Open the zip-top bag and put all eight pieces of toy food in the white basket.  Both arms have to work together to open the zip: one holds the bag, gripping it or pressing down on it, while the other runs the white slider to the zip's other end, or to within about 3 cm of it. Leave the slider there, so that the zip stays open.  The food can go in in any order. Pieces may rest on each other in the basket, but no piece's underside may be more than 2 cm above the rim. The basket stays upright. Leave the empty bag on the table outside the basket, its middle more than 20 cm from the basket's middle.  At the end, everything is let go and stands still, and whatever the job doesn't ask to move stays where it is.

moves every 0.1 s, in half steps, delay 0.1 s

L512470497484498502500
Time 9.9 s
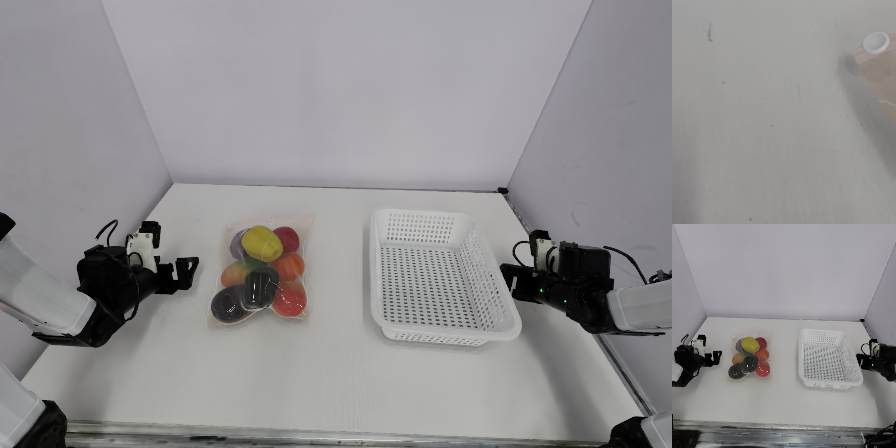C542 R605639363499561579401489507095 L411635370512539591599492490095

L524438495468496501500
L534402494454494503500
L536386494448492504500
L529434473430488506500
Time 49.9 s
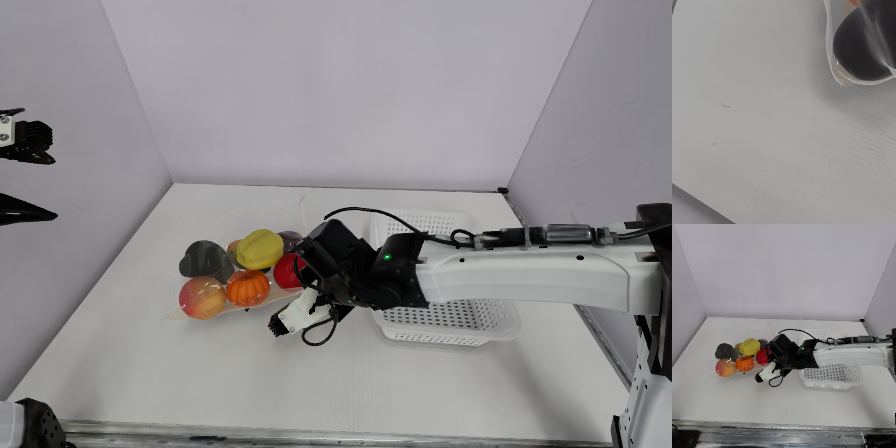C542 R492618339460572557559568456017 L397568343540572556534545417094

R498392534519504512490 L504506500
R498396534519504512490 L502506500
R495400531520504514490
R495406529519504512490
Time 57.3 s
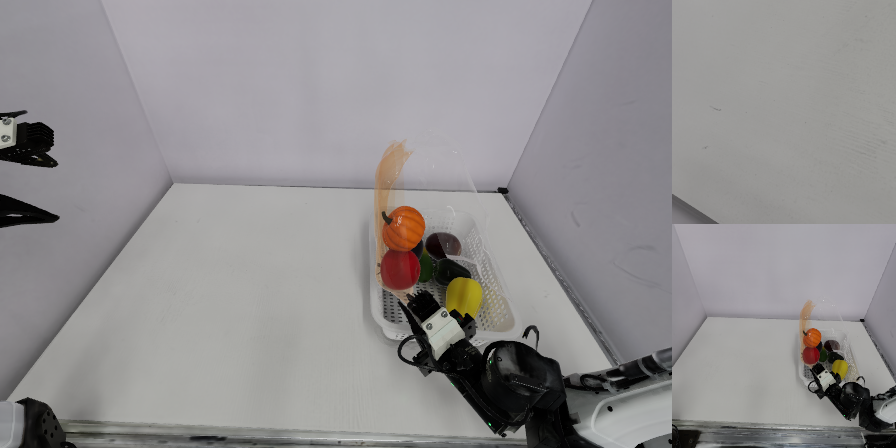C542 R531607324452504588420538454017 L397569343541573555534543417095

R509502507493516527490
R505504506494514519490
R502502504496514515490
R500472504495512513490
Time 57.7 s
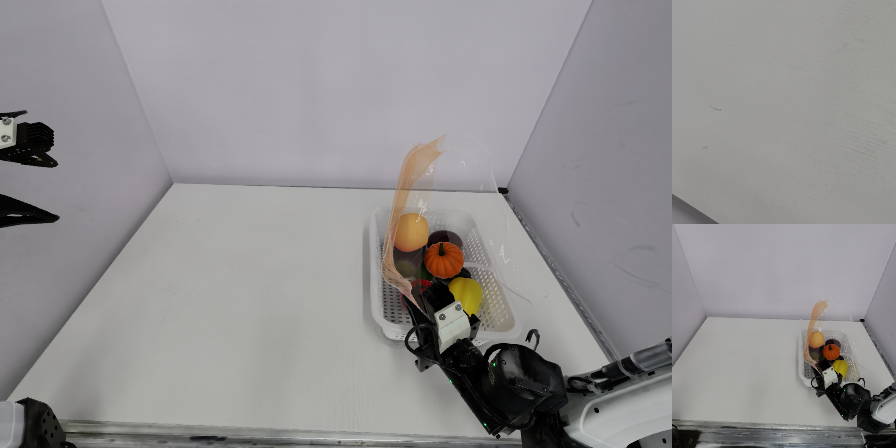C542 R533606325458499591412522459016 L397569343541573555534543417095

R496450504495510511490
R490412503496508502490
R484386500495504494490
R482430500494502481490
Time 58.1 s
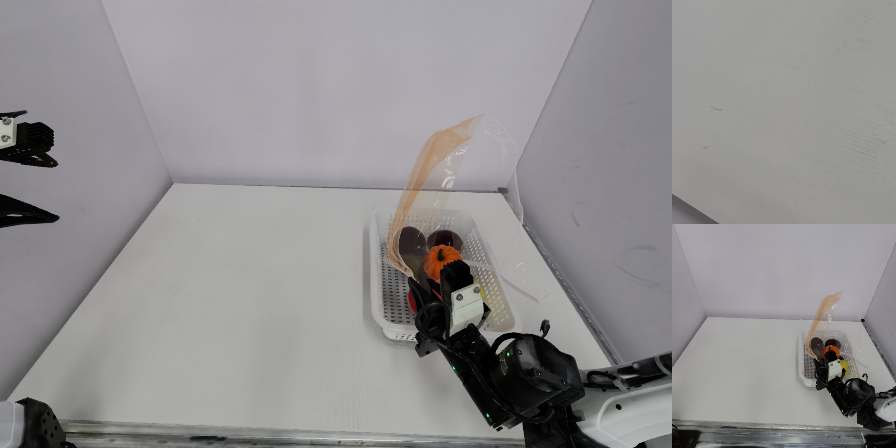C542 R533592326463491592407507464016 L397569343541573555534543417095

R482492500493500469490
R480556500489498457490
R480570498489498457490
R484554498492498465490
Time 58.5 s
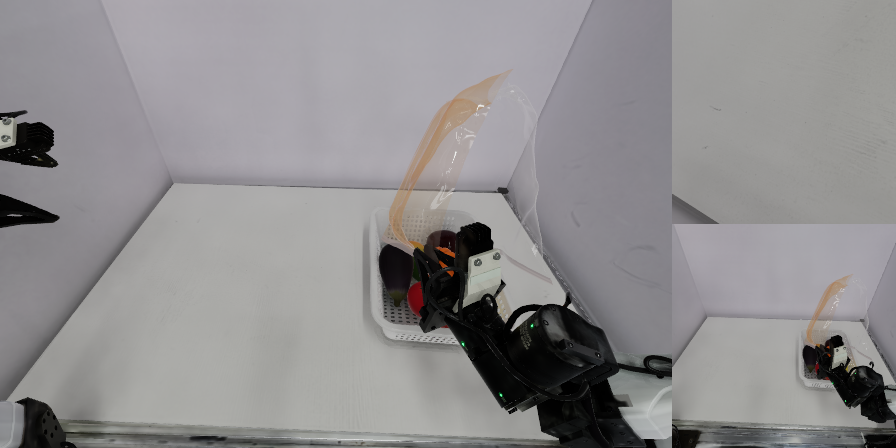C542 R533581326464490593407505464016 L397569343541573555534543417095

R486544498495498470490
R488536497495498474490
R492528499496498480490
R496518498499500486490
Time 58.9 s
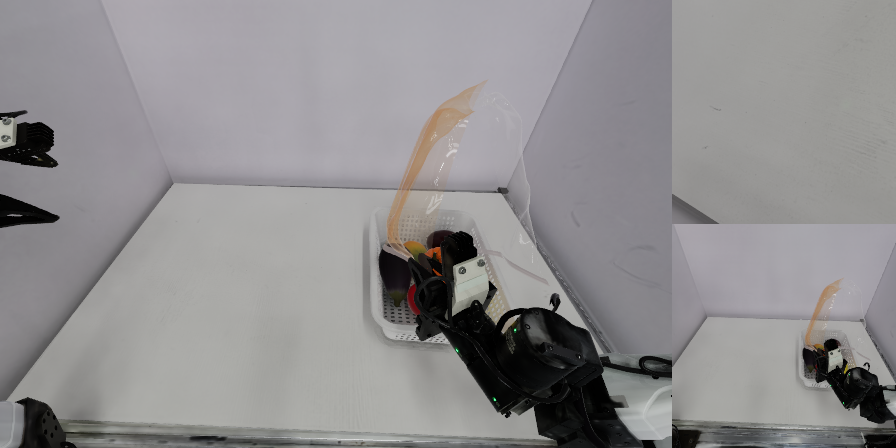C542 R532586326463496593408512464016 L397569343541573555534543417095

R498508500499500492490
hold
hold
R500496500
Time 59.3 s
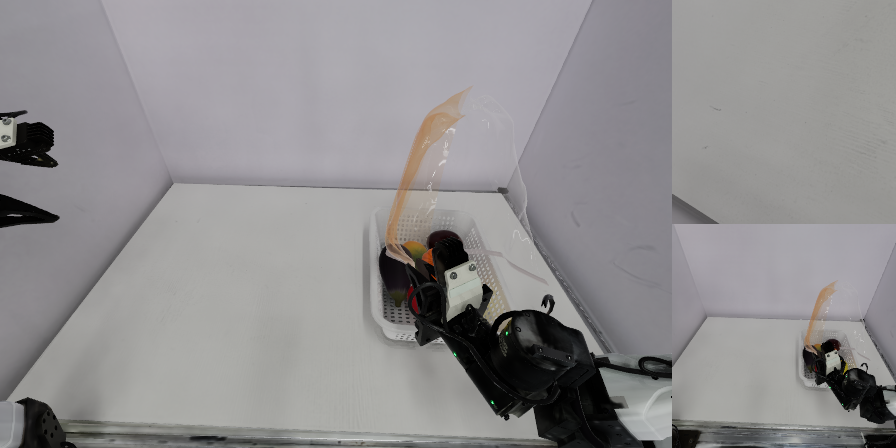C542 R531588326462499593408516463016 L397569343541573555534543417095

R500494500
R500494500
R500494500
R500494500
R500494500
R500496500
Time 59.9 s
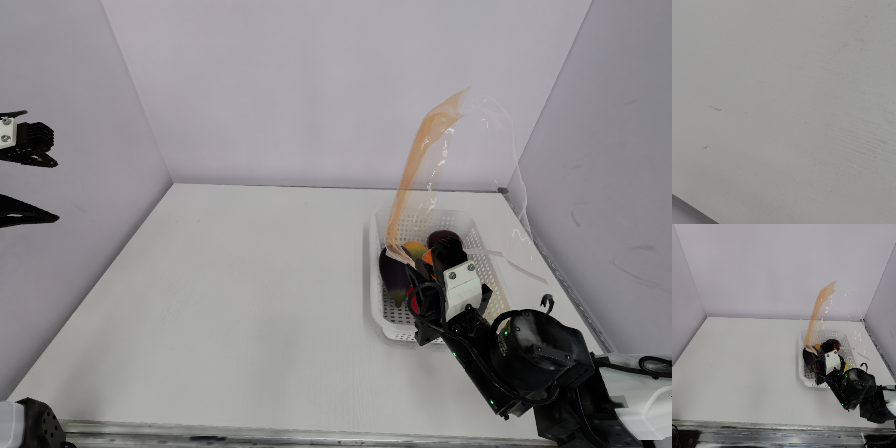C542 R531588326462499593409517463016 L397569343541573555534543417095

hold
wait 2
R476492501502494486490
R452484501503490470490
R428478502503484455490
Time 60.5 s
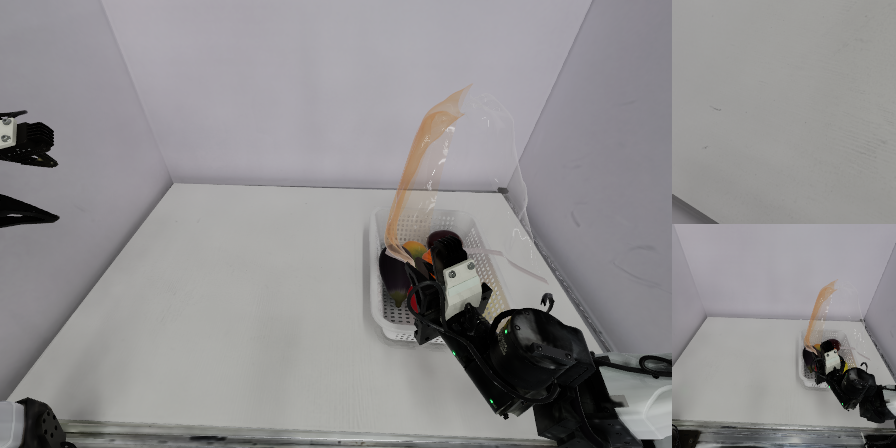C542 R530586326463499593409518463016 L397569343541573555534543417095

R417486499502480443490
R415502497499478436490
R417514495499476432490
R421524494498476430490
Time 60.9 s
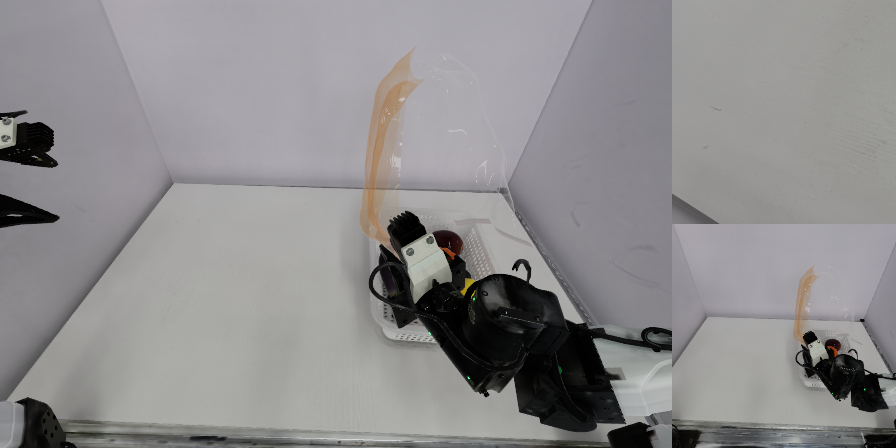C542 R519579327458504591415534459016 L397569343541573555534543417095

R425530494498476430490
R435542493498476430490
R441548492499476432490
R451558493499476432490
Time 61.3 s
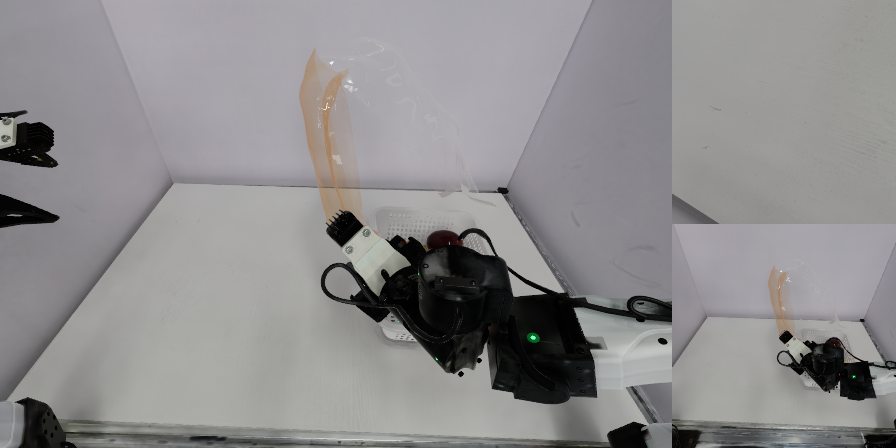C542 R507578327452516586433556452016 L397569343541573555534543417095

R457562493499476434490
R465572494499476436490
R473578493499476436490
R481586494499478438490
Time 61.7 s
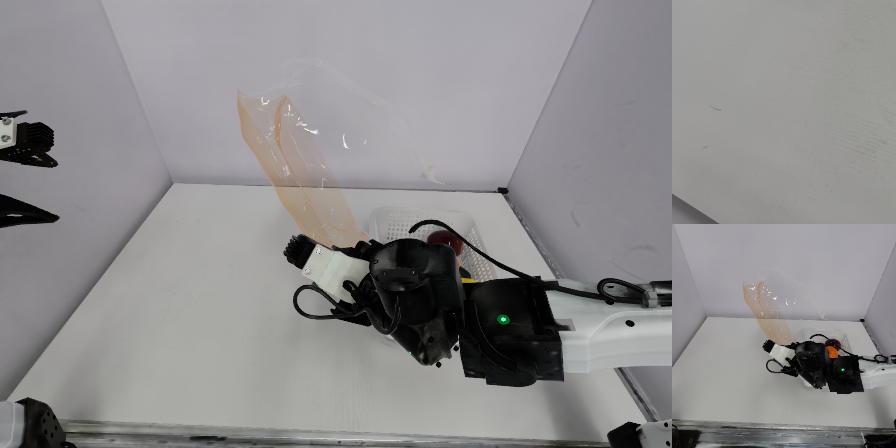C542 R500585327451530582456573447016 L397569343541573555534543417095

R486592498501478437490
R492594499502478439490
R494596499500478442490
R496594500500480444490
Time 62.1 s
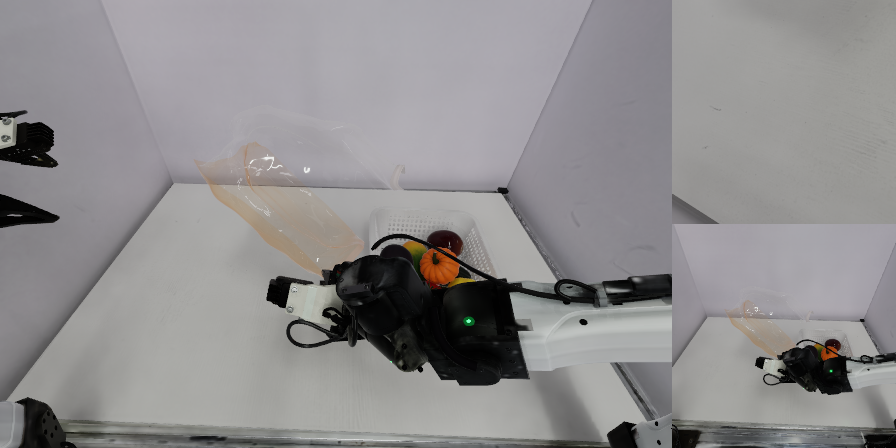C542 R498598326453543577485582445016 L397569343541573555534543417095

R494590501500480444490
R496590502500480444490
R498590504500480444490
R500590504500480444490
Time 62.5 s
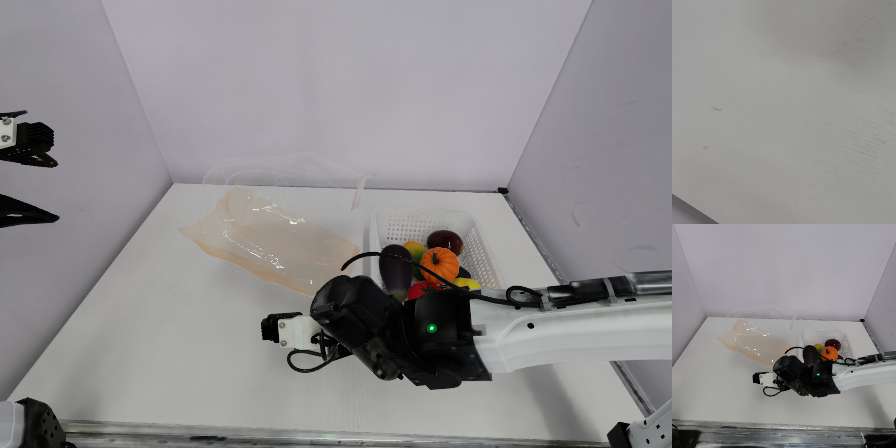C542 R496611325459554573512583446016 L397569343541573555534543417095

R500590502500480444490
R502590504500482446490
R504590504500484448490
R510586503500488462490
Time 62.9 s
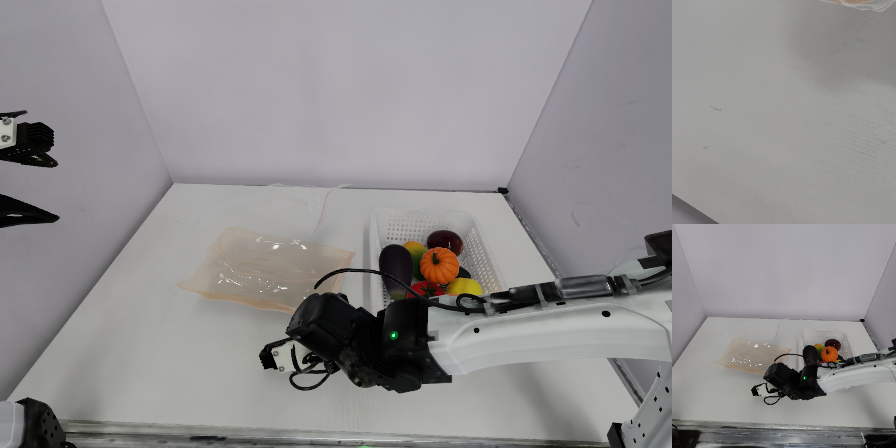C542 R495623325467563571538577449016 L397569343541573555534543417095

R513582505499494476490
R515556504499498488490
R513536505
R515526504500502496540
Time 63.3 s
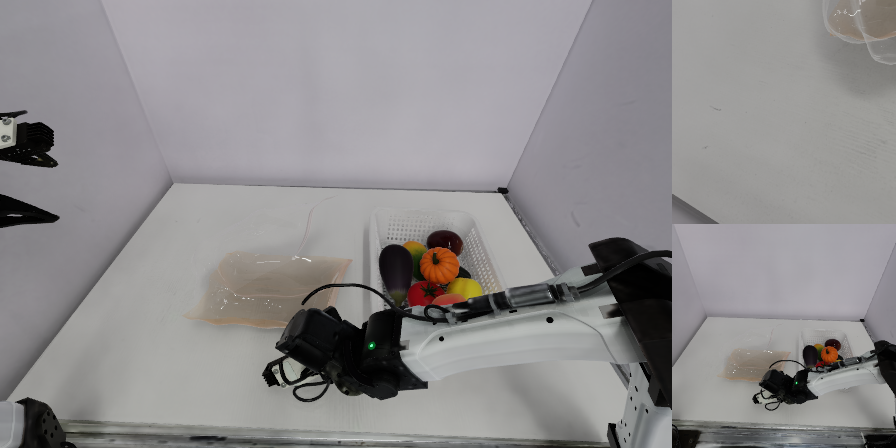C542 R494632325472566569549572451016 L397569343541573555534543417095

R517522504500502496540
R517524504500502496539
R519524504497502494507
R519522504
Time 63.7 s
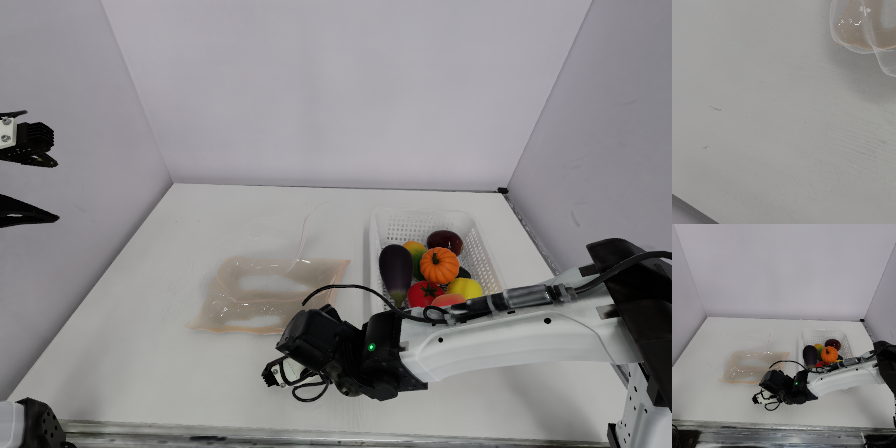C542 R494633325471566570548573451057 L397569343541573555534543417095

R512516503
R508512501
R506508501
R512492483
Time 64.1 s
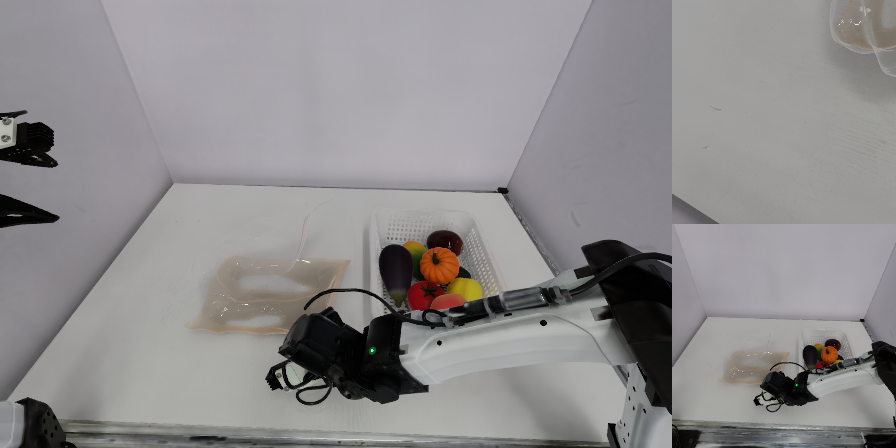C542 R495635325473567569550571451059 L397569343541573555534543417095

R518476464
R522460443
R525438429
R517414414503502508500
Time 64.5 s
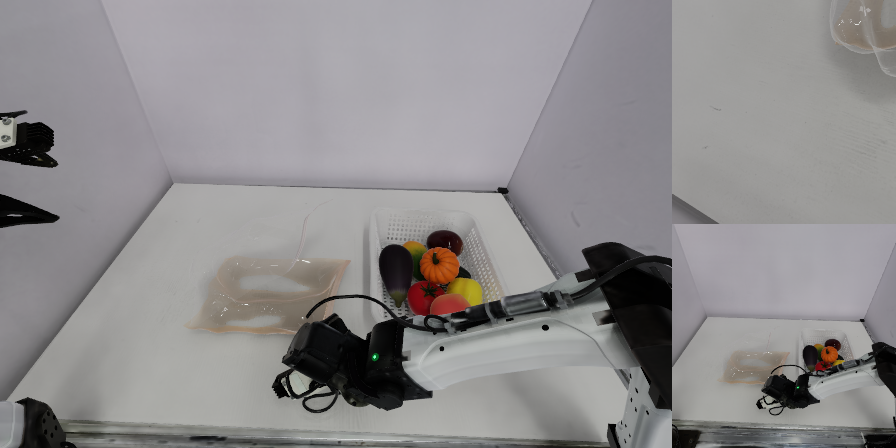C542 R498636321475569568552569450059 L397569343541573555534543417095

R516404408505504508500
R517428434505506506500
R516448464504506502500
R510456495504508504500
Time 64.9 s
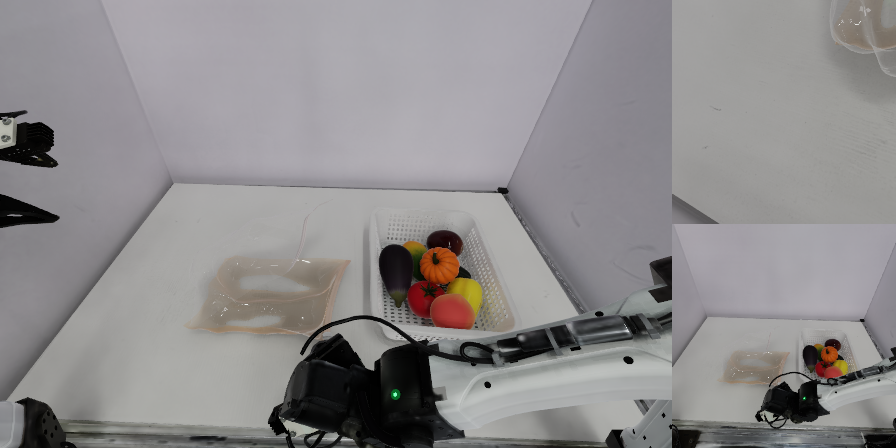C542 R499629308473569567553569451059 L397569343541573555534543417095

R505456506505508508500
R499454506505506510500
R494452505505506510500
R494456505503504510500
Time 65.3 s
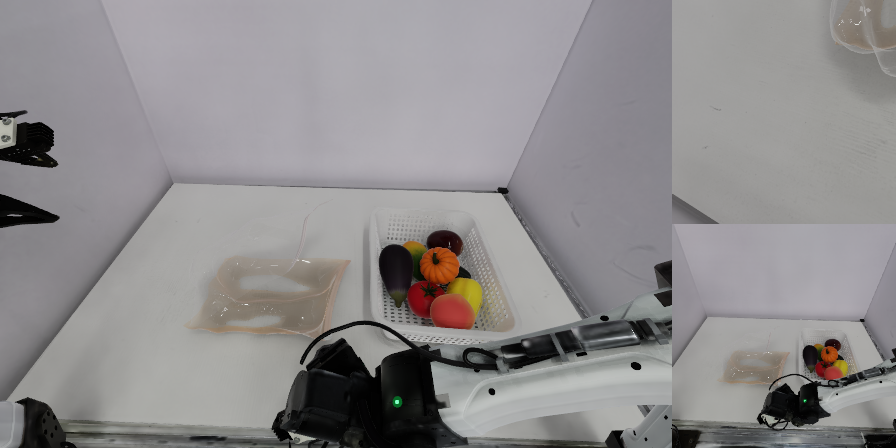C542 R501629307475569568554568450059 L397569343541573555534543417095

R492464503503504508500
R498484502
hold
R502510498
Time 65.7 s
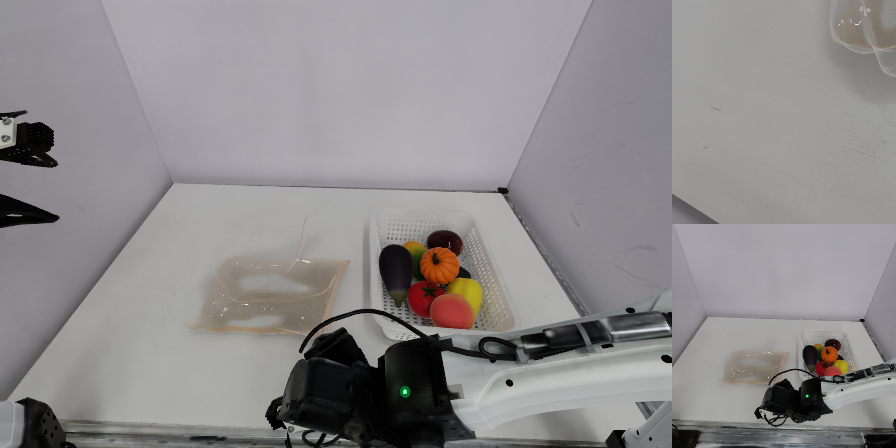C542 R500622308473566570549572450059 L397569343541573555534543417095

R502510498
R500508498
R500508500
R500508500
R500508500
R500508498
R500508498
R500508498
R500508500
R500508500
R500506500
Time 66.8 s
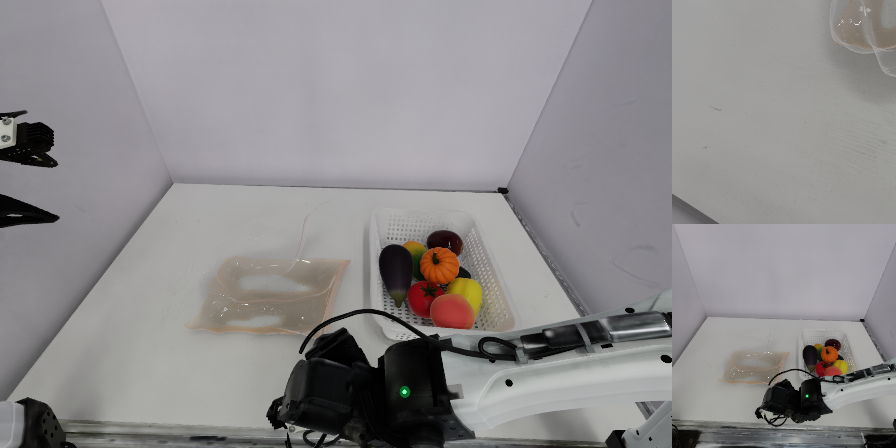C542 R500623308474567570549571450059 L397569343541573555534543417095

hold
hold
hold
hold
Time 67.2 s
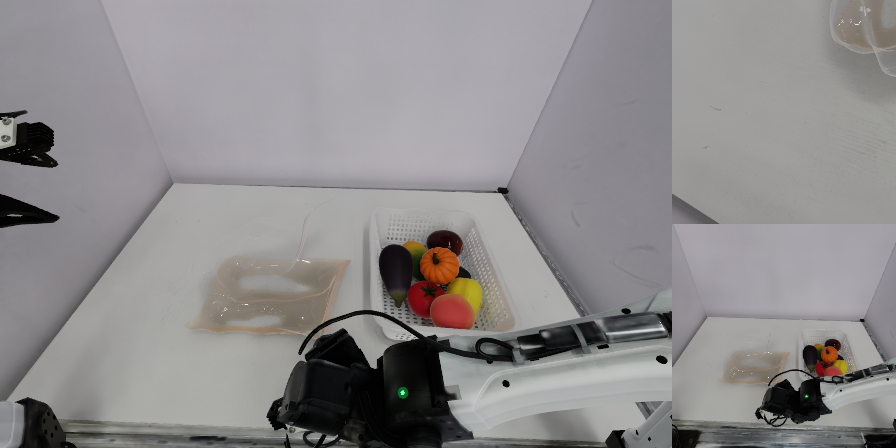C542 R500623308474567570550571450059 L397569343541573555534543417095

hold
hold
hold
hold
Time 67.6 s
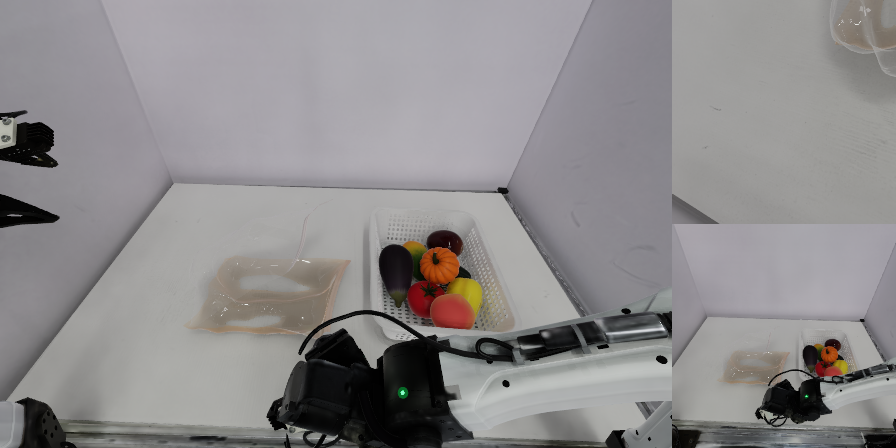C542 R500623308474567570550571450059 L397569343541573555534543417095

done
